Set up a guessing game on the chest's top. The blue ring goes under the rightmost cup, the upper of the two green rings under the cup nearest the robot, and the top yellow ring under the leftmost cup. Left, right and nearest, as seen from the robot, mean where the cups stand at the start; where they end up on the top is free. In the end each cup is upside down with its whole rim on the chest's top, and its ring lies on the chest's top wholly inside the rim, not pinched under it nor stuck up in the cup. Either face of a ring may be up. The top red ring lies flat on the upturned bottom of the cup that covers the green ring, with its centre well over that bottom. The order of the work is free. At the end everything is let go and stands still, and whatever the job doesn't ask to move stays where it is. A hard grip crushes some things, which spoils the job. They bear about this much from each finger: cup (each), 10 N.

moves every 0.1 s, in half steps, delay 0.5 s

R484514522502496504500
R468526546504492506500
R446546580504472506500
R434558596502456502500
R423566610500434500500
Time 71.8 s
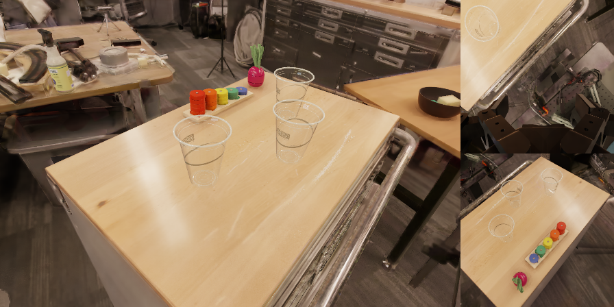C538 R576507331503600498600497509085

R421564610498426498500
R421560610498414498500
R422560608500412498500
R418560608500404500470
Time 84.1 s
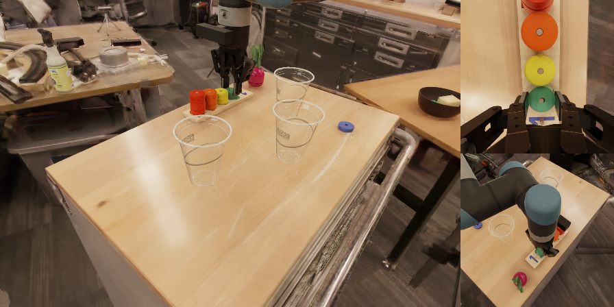C538 R505578422500600500427500569034

R502476500
R502452500
R500434492
R500430484
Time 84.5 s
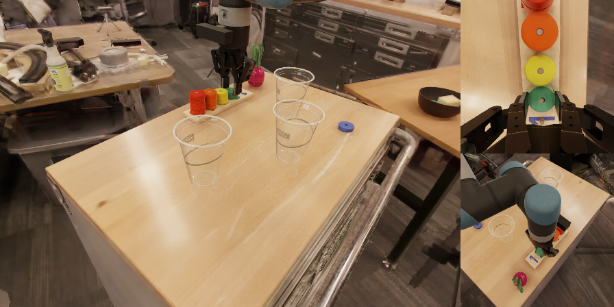C538 R505578421500600500428500569034

R500444440
R502458398502502500490
R501474364502504500490
R501476362
R499480360502504502490
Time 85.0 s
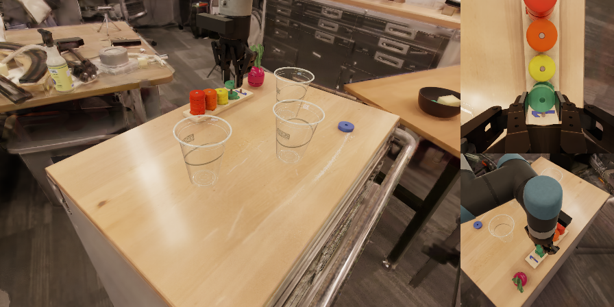C538 R505571420500600499427500569034

R499478360502504502490
R499480360502506502490
R499480360500506500490
R521496366
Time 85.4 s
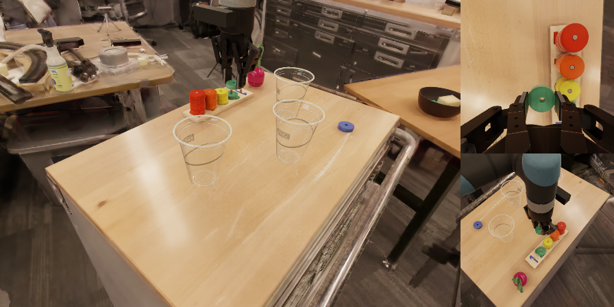C538 R506566402501600499429501570034

R539512370502504500490
R559530378
R561534382
R565544390
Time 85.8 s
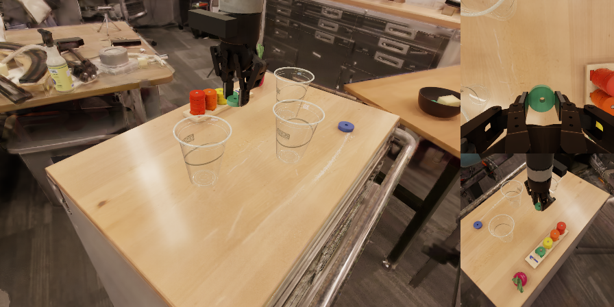C538 R507563377500600500431500572034

R562552394
R546556422
R528554448
R508542480
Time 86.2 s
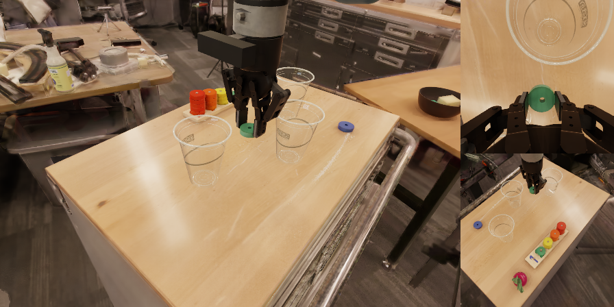C538 R514567353501600500432501574034

R502536492
R498518500
R498506500
R498498500500500502522
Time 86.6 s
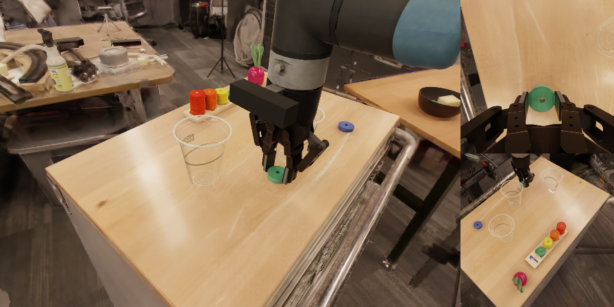C538 R525577336501600500432501574034

R498496500500500502522
R498496500500500502522
R498496502500500500515
hold
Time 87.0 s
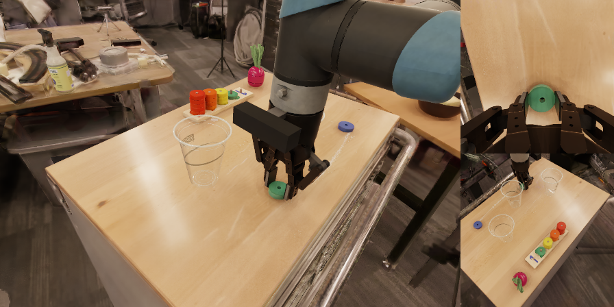C538 R526583334500600500432500574034

hold
hold
hold
R498476502
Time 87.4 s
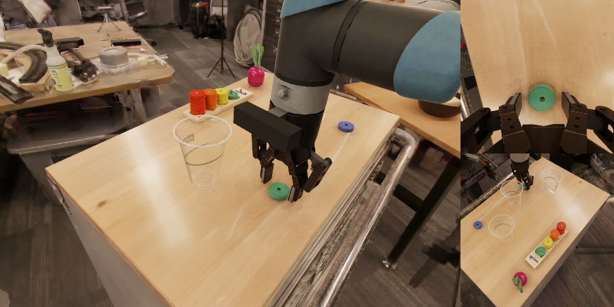C538 R526583334500600500432500574054

R496454506
R474434540
R454432574
R434438606
R431448612
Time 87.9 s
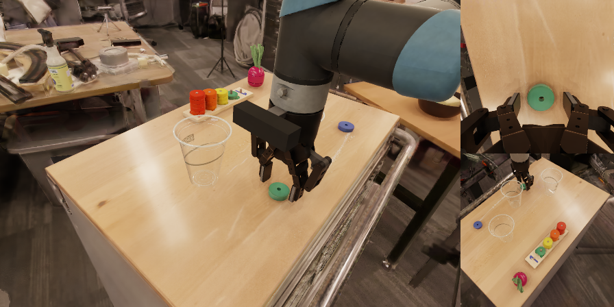C538 R525583334500600500432500574055

R429460620
R431464620
R437472626500496500500
R445474628500492500500
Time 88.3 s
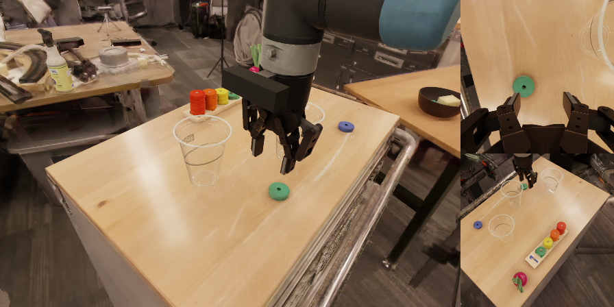C538 R520571343500600500432500574055

R471486636500488500500
R493494642500488498500
R499504644500494498500
R489506644
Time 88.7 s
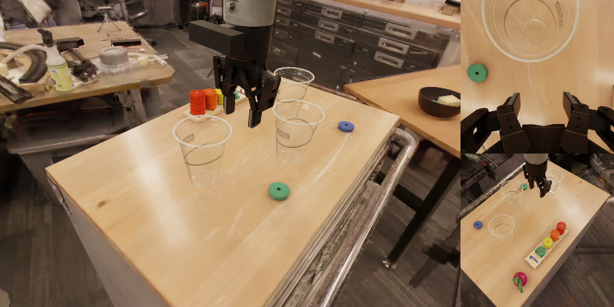C538 R507563364500600500432500573055

R481514632
R479520620
R488530576
R494536540
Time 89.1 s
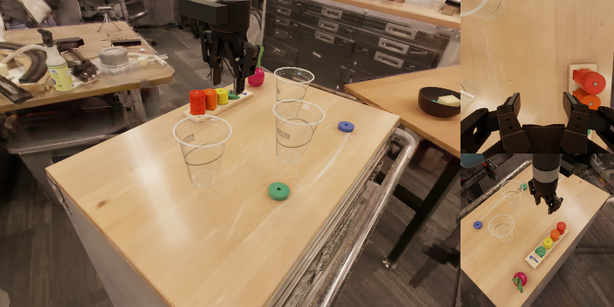C538 R502560388500600501427499569055

R502530508
R502518504
R504506502
R504506502
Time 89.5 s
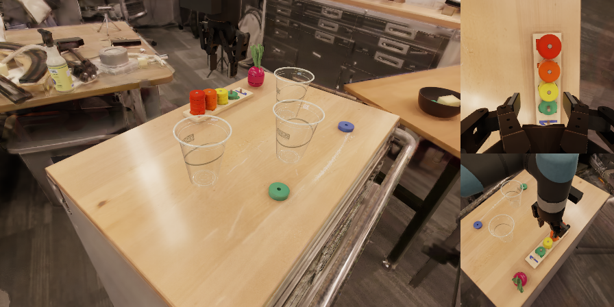C538 R498561411500600501427499569055

R502506502
R502506500
hold
hold
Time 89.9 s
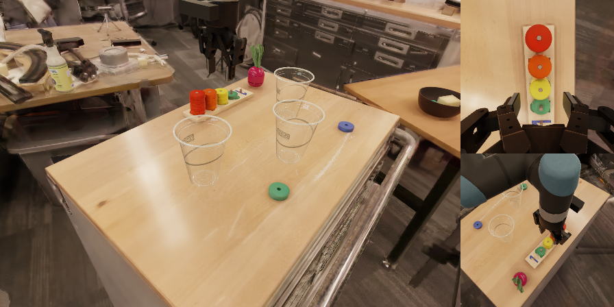C538 R498565414500600501427500569055

hold
hold
R498514500
R496530498
R498522496
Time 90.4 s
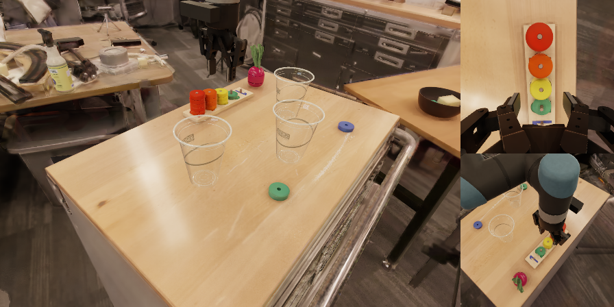C538 R498566414500600500427500569055

R500504496
R500510498
R500528502
R500538502
R500538500
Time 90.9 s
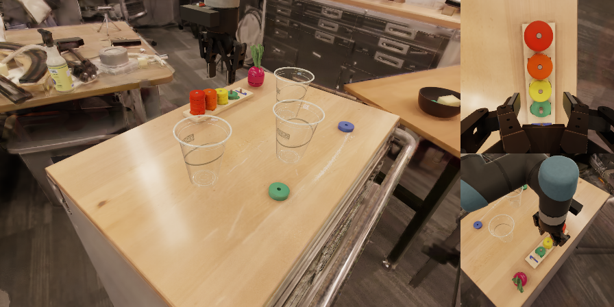C538 R498568414500600500427500569055

R500524498500498500460
R500512498498498500460
R500502498498500500460
R500502498500500500462
